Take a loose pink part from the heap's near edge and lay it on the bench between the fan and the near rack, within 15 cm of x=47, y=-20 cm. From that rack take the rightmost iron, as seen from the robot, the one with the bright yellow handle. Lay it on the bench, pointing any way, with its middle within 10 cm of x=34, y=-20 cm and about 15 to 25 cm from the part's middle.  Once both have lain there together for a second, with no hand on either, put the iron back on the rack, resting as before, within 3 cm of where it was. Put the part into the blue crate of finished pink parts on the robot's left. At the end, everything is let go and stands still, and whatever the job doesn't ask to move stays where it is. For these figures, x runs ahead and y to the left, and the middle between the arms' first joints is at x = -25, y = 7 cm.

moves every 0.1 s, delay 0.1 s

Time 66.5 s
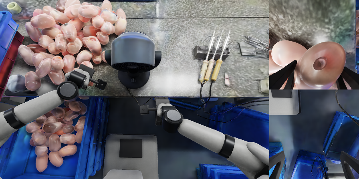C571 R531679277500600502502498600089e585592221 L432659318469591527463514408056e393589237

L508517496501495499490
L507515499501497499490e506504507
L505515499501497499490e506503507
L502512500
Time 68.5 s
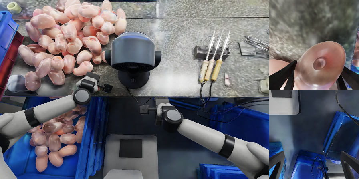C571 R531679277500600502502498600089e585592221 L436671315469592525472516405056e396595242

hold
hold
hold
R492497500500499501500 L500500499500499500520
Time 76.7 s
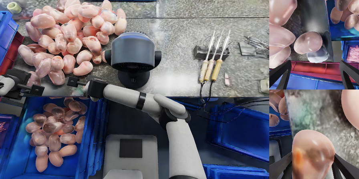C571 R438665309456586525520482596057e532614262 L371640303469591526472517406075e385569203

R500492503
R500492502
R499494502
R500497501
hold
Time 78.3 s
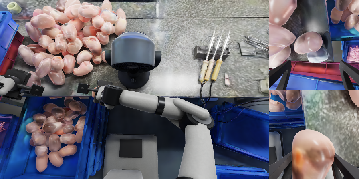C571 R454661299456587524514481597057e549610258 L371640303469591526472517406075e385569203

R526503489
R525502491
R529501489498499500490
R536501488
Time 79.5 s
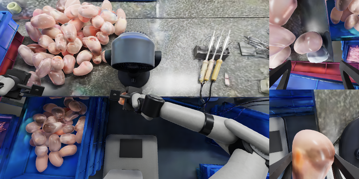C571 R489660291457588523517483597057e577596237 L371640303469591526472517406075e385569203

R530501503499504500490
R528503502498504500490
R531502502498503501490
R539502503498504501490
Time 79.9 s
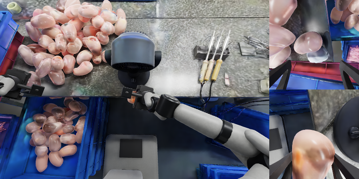C571 R501660292457587524522485596057e581589228 L371640303469591526472517406075e385569203

R529502503499503500490
R528502504499504500490e503486484
R531502505499504502490e503485482
R541501507498506501490
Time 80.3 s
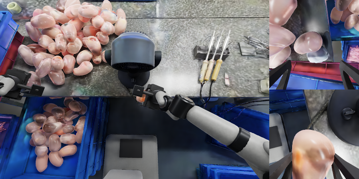C571 R512659294457587525527486595057e584584221 L371640303469591526472517406075e385569203

R530501505499504500490
R526500506499504501490
R528500510499504502490
R538501513499507502490
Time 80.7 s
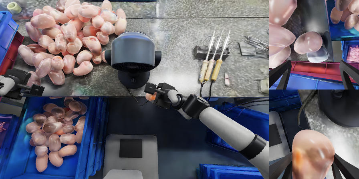C571 R524659296457587526533488594057e585580215 L371640303469591526472517406075e385569203

R528503507499505501490
R523504509499505502490
R525503516499506503490
R532502521500508502490
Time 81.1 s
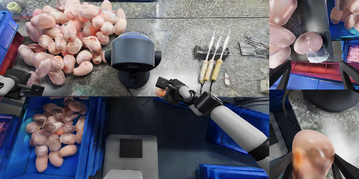C571 R535659301458586530541488590057e586579212 L371640303469591526472517406075e385569203

R520503512499505502490
R514503516500505503490
R515503525500507503490
R519502532501509503490
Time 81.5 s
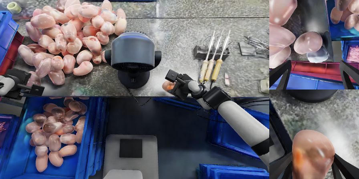C571 R545659309459584535550488586057e586581214 L371640303469591526472517406075e385569203

R510503519500506502490
R506505520500506502490
R504506529501507503490
R506504538503509503490
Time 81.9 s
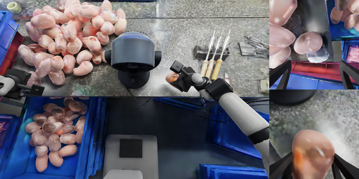C571 R549659320460582540558488581057e585585220 L371640303469591526472517406075e385569203

R502504524501506502490
R499505523501506502490
R500505530502508502490
R500504537503509502490
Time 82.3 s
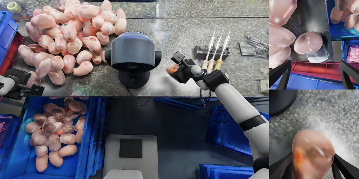C571 R551659332463580547567487574057e583590227 L371640303469591526472517406075e385569203

R497504524501505502490
R496506523501505502490
R499507530501507502490
R499506537502508502490
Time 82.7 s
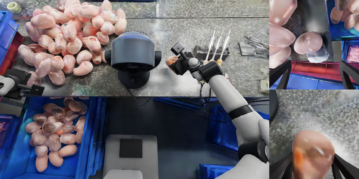C571 R551659344466577553574487566057e579596235 L371640303469591526472517406075e385569203

R496506524501504501490
R491510523501502501490
R491514528501503500490
R488515530500503501490
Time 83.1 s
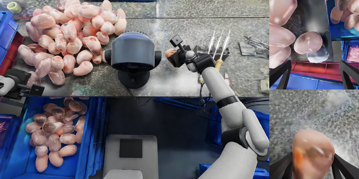C571 R551661356470575558579486560057e573601244 L371640303469591526472517406075e385569203

R484512519
R484511515
R489511514
R490509514
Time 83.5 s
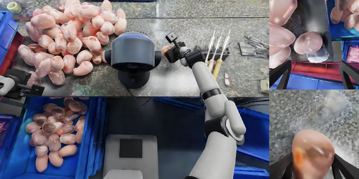C571 R547666364470576558581487558057e564606251 L371640303469591526472517406075e385569203

R487507512
R488504510
R493502507
R496503504
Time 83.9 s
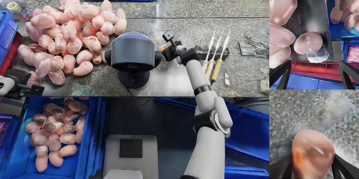C571 R544669368470576558581487558057e558607256 L371640303469591526472517406075e385569203

R498504502
R498505502
R498507501
R498509500
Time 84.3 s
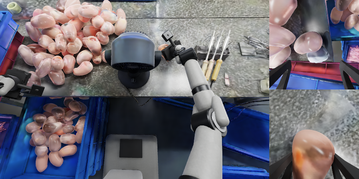C571 R543669370470575559581487558057e556608257 L371640303469591526472517406075e385569203

R498510500
R498508500
R498507498
R498506498
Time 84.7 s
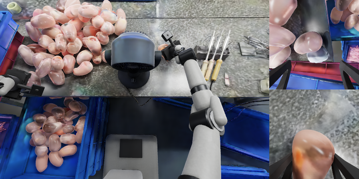C571 R543670370470575559581487558057e555608257 L371640303469591526472517406075e385569203

R499506498
R499506498
R499506498
R498505498
R499504499
R500504499
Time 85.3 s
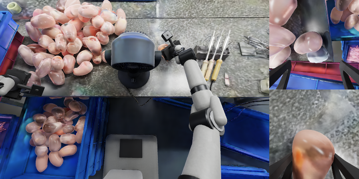C571 R543670371470575559580486558057e555608257 L371640303469591526472517406075e385569203

R499504499
R499503498
R499503498500501500523
R500504498500501500523
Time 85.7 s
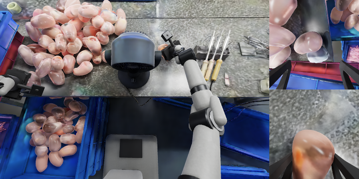C571 R543670371470574560580486558059e555608257 L371640303469591526472517406075e385569203

R500504498499500500518
hold
R501498500
hold
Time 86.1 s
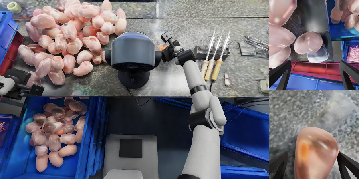C571 R542671370469575559580487558078e555609257 L371640303469591526472517406075e385569203

hold
R504493495
R507486489
R516475479500502500500
R525466473501504499500
